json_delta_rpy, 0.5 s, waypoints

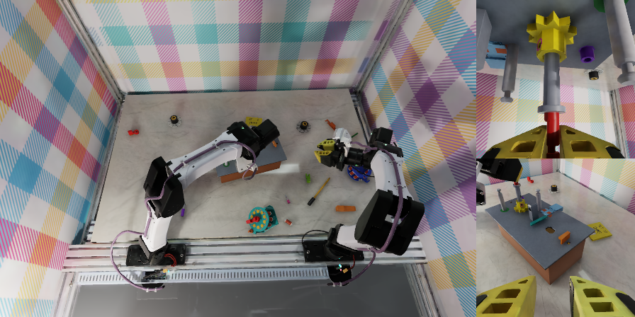R 289 -256 210, 45 84 -30, 88 -47 0, 23. L 344 36 193, 64 30 -71, -43 90 0, 7. Camera -162 21 959, 49 -1 -87, -2 -100 -1

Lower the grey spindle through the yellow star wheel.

{"right": {"position": {"x": 0.2, "y": 0.0, "z": 0.0}, "rotation": {"roll": 0.0, "pitch": -0.1, "yaw": 0.0}, "grip": 0.24}, "left": {"position": {"x": 1.9, "y": -0.6, "z": -22.7}, "rotation": {"roll": -0.4, "pitch": 0.4, "yaw": 0.0}, "grip": 0.00}}
